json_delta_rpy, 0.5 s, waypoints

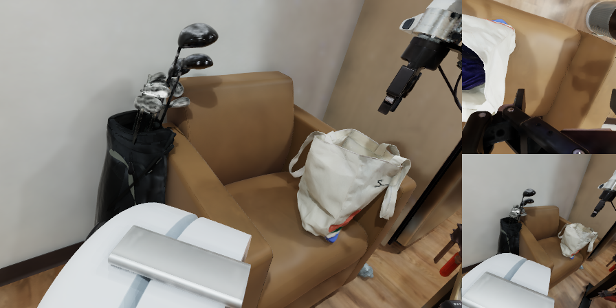R 423 -33 303, 8 21 -97, -6 98 21, 88. Camera 280 665 536, 54 -62 -56, -69 -71 12

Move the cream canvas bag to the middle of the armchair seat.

{"arm": {"position": {"x": 73.0, "y": -120.2, "z": -108.0}, "rotation": {"roll": 5.2, "pitch": 6.7, "yaw": -4.5}}}
